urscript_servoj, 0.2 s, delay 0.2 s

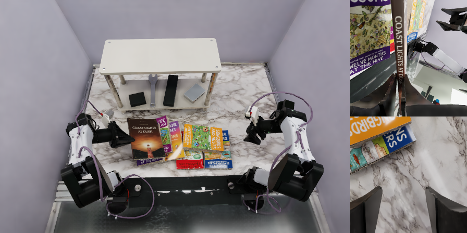R joints -24 71 53 -68 -42 -84, 216 -304 123, 30 59 -75, 89 -46 -1, 64. L joints 24 72 46 -70 62 5, 183 230 163, 32 -82 -47, 19 -43 88, 9. Camera -146 52 945, 49 -2 -87, -3 -100 0
servoj([-0.4105, 1.2408, 0.9279, -1.1794, -0.7253, -1.4676]) # right
rq_move(67) # right
servoj([0.4235, 1.2504, 0.8074, -1.2139, 1.0876, 0.0897]) # left
rq_move(229) # left

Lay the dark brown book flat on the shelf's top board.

rq_move(66) # right
servoj([0.4250, 1.2380, 0.8119, -1.2227, 1.1114, 0.0828]) # left
rq_move(255) # left
